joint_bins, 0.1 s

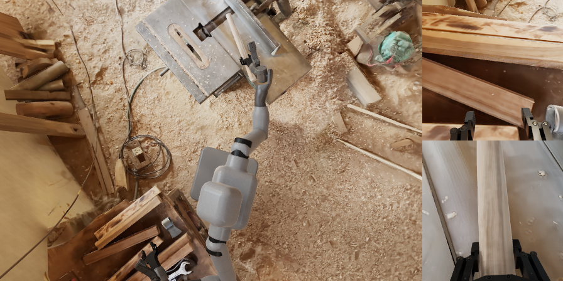R joints -24 25 83 -88 1 60 37, 82 -801 33, 41 -58 -70, -82 -58 0, 39. L joints 41 47 -62 -121 -30 56 -63, 328 403 159, 65 -39 -65, -46 -89 6, 58. Camera 131 -154 1514, 1 -6 -100, -97 -26 0

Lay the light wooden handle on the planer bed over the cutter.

128 132 126 132 128 128 129 0 137 130 125 127 119 125 133 203
